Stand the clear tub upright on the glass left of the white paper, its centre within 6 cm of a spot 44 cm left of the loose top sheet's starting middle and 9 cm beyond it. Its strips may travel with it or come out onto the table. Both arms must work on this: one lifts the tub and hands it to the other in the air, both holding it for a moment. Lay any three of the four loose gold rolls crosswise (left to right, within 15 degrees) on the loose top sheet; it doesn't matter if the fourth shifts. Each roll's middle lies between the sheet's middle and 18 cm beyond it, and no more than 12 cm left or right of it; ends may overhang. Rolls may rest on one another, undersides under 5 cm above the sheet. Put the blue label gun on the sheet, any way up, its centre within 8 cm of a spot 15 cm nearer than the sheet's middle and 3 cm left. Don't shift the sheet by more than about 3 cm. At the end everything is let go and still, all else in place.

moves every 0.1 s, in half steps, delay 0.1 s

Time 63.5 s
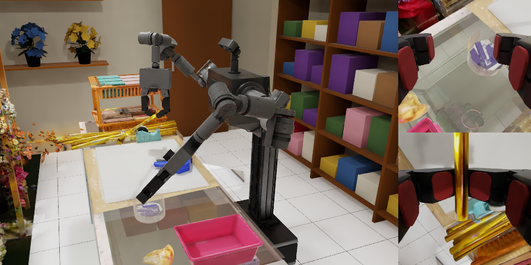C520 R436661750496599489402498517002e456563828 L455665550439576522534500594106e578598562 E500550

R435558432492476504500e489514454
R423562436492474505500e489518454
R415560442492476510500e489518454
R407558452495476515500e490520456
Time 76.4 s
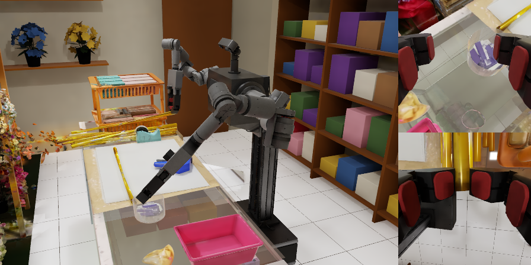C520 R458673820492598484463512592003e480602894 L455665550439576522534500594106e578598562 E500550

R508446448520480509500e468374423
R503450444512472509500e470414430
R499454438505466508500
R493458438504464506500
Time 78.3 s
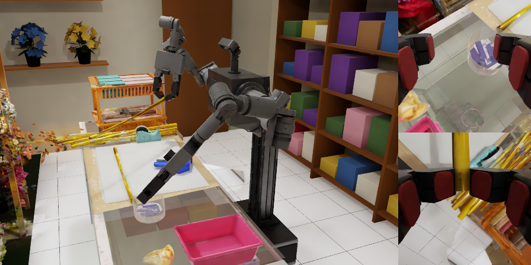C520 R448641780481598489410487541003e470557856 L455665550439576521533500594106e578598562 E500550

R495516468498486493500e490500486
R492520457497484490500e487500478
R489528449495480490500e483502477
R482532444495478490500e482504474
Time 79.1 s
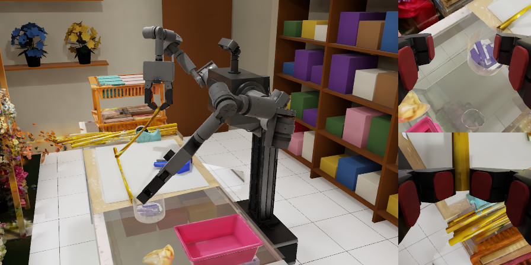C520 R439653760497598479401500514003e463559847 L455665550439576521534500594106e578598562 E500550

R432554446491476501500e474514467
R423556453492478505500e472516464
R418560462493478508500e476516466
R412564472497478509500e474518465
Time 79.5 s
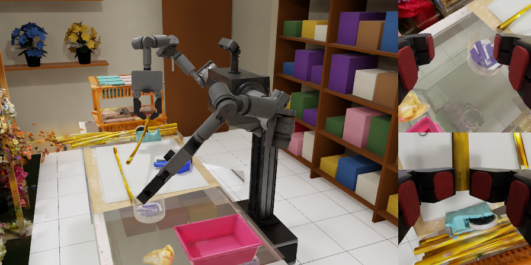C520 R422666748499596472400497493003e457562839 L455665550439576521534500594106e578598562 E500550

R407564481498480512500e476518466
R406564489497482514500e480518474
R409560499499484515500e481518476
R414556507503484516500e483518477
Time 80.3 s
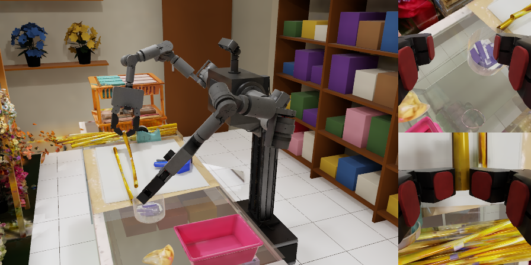C520 R388688748487595471407478471003e450569829 L455665550439576521534500594106e578598562 E500550

R478514507502496505500e496504494
R493506502e499502497
hold
hold
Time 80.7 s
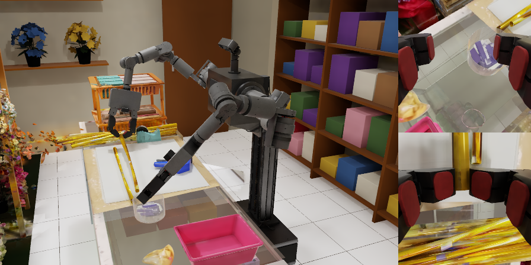C520 R384690749485595472408476468003e449570826 L455665550439576521533500594106e578598562 E500550

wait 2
R500520500506502500500e497504480
R500556500516504502500e496510441
R500560500516504502500e498512435
R500528500508502501500e499506468
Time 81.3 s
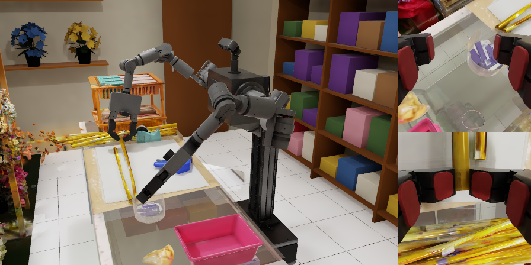C520 R385699749484597481408478469003e448572820 L455665550439576522534500594106e578598562 E500550

R501506498
hold
hold
hold
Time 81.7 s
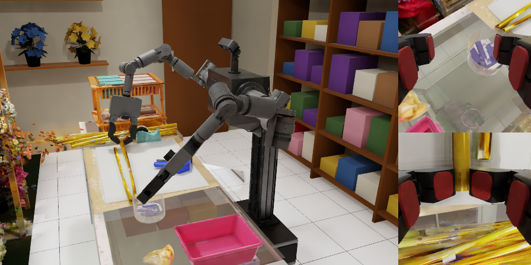C520 R384700749483597481408478468003e448572817 L455665550439576521533500594106e578598562 E500550

R500496500500500500540
R500494500500500500540
R502488501499500502540
R502484501500500500540
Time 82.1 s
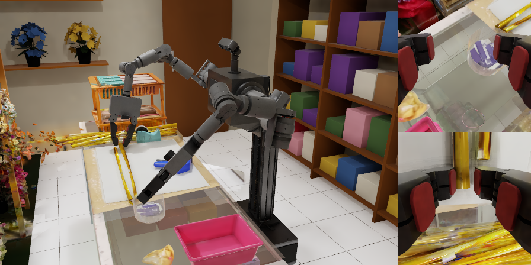C520 R384699749483597481408478468056e448572816 L455665550439576521533500594106e578598562 E500550

R504474501503512499540
R508468503505524498525
R517450506505526498509
R526436511504526499500
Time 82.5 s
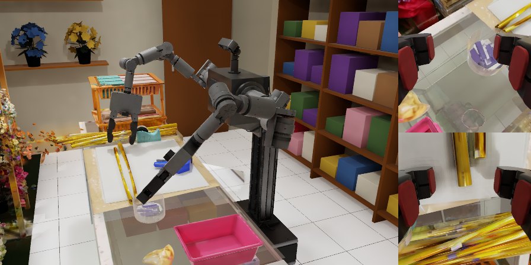C520 R386693749482597485405479478106e452568814 L455665550439576521534500594106e578598562 E500550

R543426522504528499500
R555418531505528498500
R562424535505526498500
R565426537504526499500
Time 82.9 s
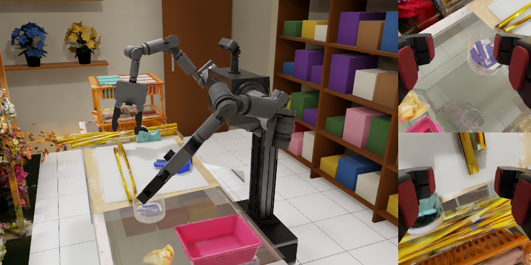C520 R395677754481598492402481498106e462557812 L455665550439576521533500594106e578598562 E500550

R569428540504528499500
R570430542505528498500
R570434542505528498500
R572436541505528498500
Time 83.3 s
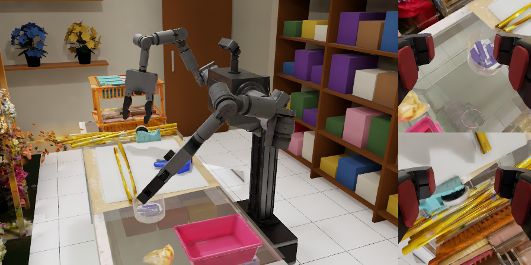C520 R410663763482598500403482517106e474547814 L455665550439576521533500594106e578598562 E500550

R540462523504514499500
R511488506
hold
hold
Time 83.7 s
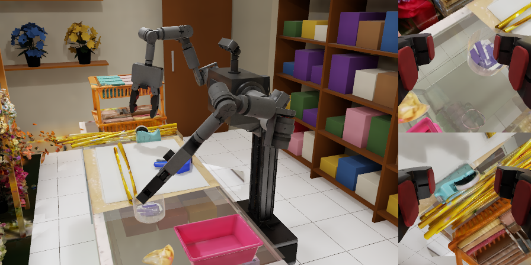C520 R418656767483599504405483526106e481543815 L455665550439576522534500594106e578598562 E500550

hold
R506502502498502499500e499498508
R521504507498504495500e496498522
R541504515495508490500e488500538
R562504522493512485500e486502557
R578502531492516480500e482506572
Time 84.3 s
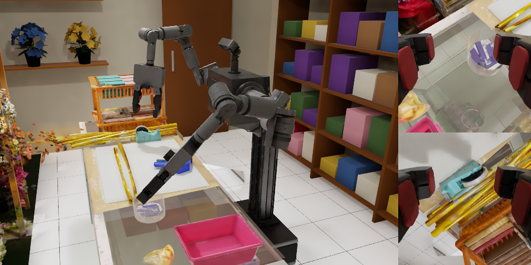C520 R424657769488599502405488530106e480544821 L455665550439576521534500594106e578598562 E500550

R590500539491518478500e479514586
R598498546491518478500e478522601
R602494554494518476500e477532609
R599492562493518478500e478544613
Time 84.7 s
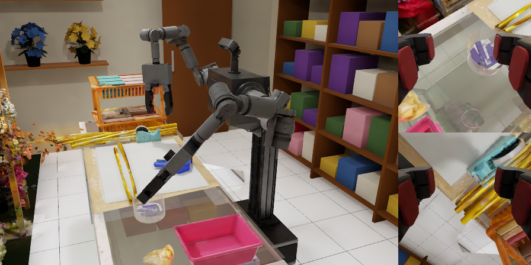C520 R447657780507600496411508544106e475549843 L455665550439576521533500594106e578598562 E500550

R592492568494520483500e485558622
R582496573495522485500e488572621
R569502578495522490500e494582617
R558510581494524494500e501594613
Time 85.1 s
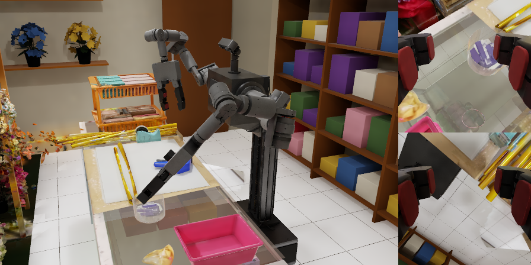C520 R463656793517598491419519555106e473560864 L455665550439576521533500594106e578598562 E500550

R542518577494526498500e507604603
R529528572495528502500e513608588
R517534566494530504500e519612577
R507540558495534507500e522612563
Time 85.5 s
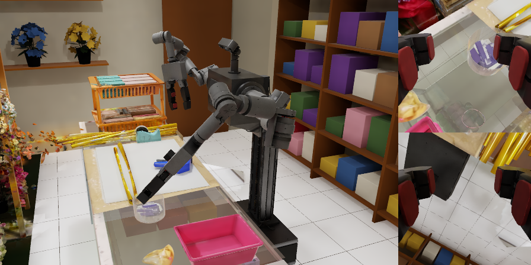C520 R472662812514598484434522572106e475585886 L455665550439576521534500594106e578598562 E500550

R501544551495536507500e525610549
R497544544495534507500e527602537
R494542534495532509500e526590527
R492536527495530507500e525578520
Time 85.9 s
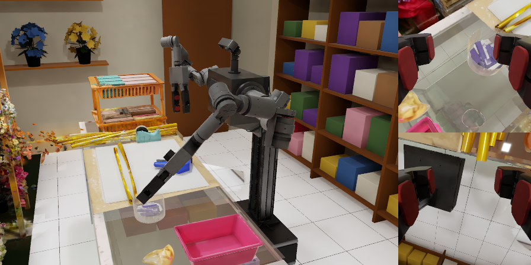C520 R472670820505598479450521584106e480604895 L455665550439576521534500594106e578598562 E500550

R492530521496526505500e521560512
R495522515497518503500e514544507
R497512508497510501500e508524503
R497504501e502506501
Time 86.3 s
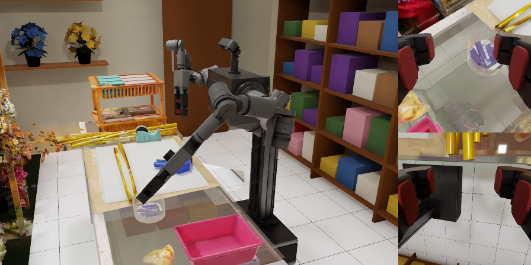C520 R471676825498597476464522591106e484616898 L455665550439576521534500594106e578598562 E500550

hold
hold
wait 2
R493506495498500499500e504512501
R473526486488500498500e516550502
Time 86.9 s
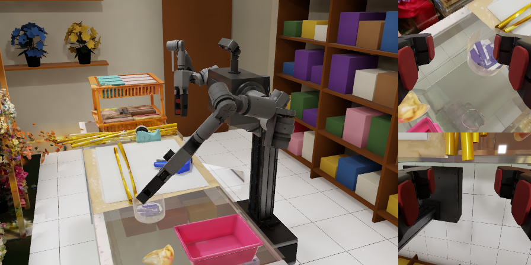C520 R470677825498597476465522591106e485620898 L455665550439576522534500594106e578598562 E500550

R457552478479498499500e532594499
R456572475477498498500e539614491
R466576477478496496500e538606482
R480554484486496497500e525570484
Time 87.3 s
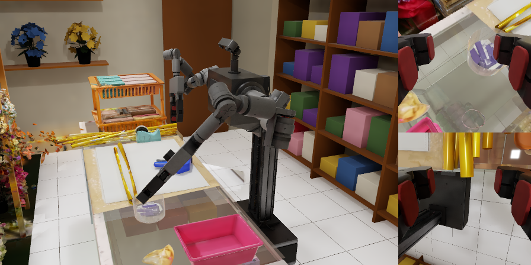C520 R463689821500593463463535586106e490635897 L455665550439576521534500594106e578598562 E500550

R494522494e509526493
R499504497
hold
hold
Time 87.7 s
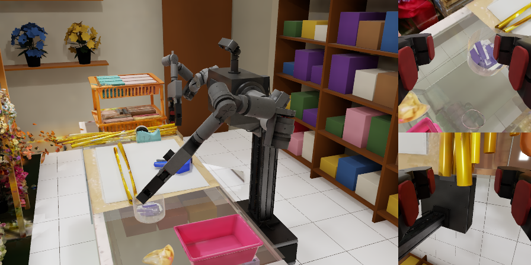C520 R461693819502591459463539584106e493643895 L455665550439576522534500594106e578598562 E500550

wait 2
R500500500500500500495
R500500500500500500495
R498500499500500500492
R497500501500500500492
R499498502500502500492
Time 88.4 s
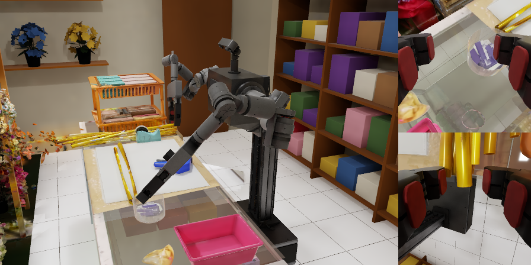C520 R461693819501591458463539584087e494643895 L455665550439576522534500594106e578598562 E500550

R499500502500502500492
R500500500500500500492e508486507
R500500500501500498492e507484509
R502500501501500498492
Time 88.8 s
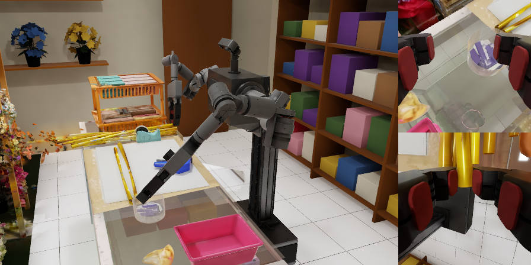C520 R461694819501591458463539584049e494642896 L455665550439576522534500594106e578598562 E500550

R497498501500500500492
R498500499500500500493
R500500500500500500492
R500498500500500500495
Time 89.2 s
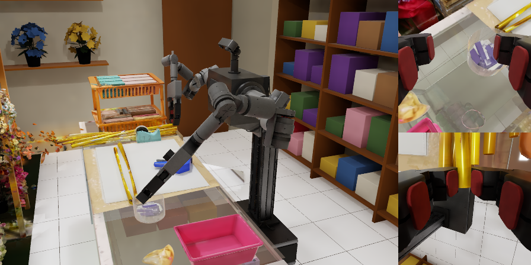C520 R461693819502591458463539584016e495641896 L455665550439576522534500594106e578598562 E500550

R500500500500500500492
R498500499500500500496e509488505
Re506488506
hold
